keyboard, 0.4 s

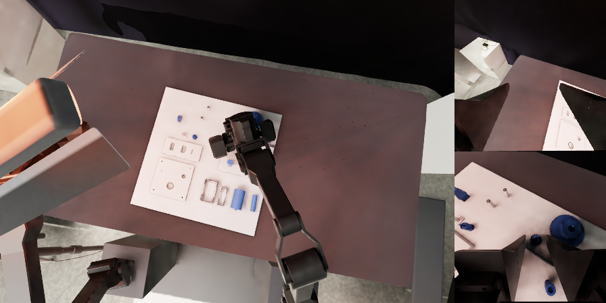R 23 934 229, -18 83 53, 95 1 31, 33. L -380 663 181, -13 63 77, 98 -2 18, 85. Camera 965, -1 98 18, 100 1 0

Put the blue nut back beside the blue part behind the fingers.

R> d8 r54 s5 e1 x1
